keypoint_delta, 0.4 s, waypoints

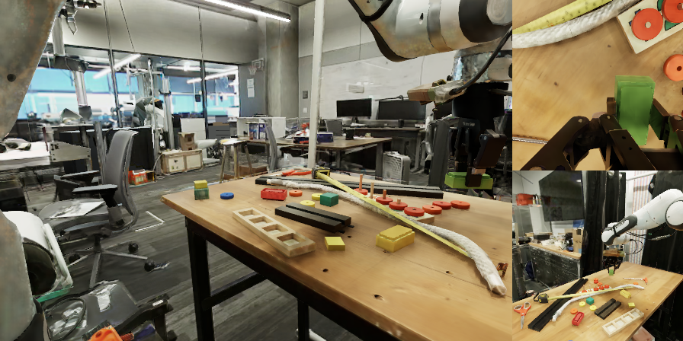R 391 129 512, 0 100 3, 18 -4 98, 32. Camera 227, -1 20 98, 100 3 0

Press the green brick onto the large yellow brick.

R376503453516498522483501459
